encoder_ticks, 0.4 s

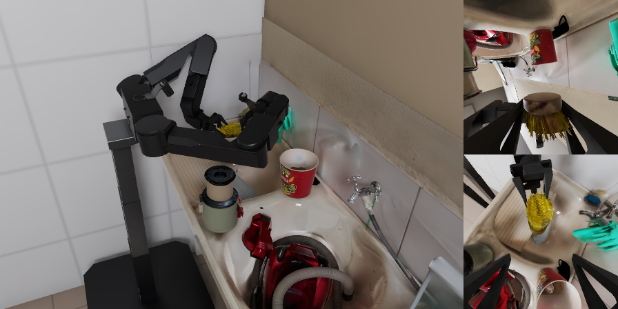R joints -96 43 84 -84 -95 78 61, 402 -141 558, -14 53 -83, 86 48 16, 99. L joints -68 -176 37 137 -36 -49 -71, 338 -22 469, 63 -74 -21, 77 61 16, 53. Camera -212 -1445 1393, 31 76 -56, 93 -38 0
958,2542,3008,1089,970,2936,2747,99,1275,41,2469,3609,1641,1492,1239,53

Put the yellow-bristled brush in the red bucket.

958,2542,3008,1089,970,2936,2747,100,1274,38,2468,3615,1642,1492,1240,13
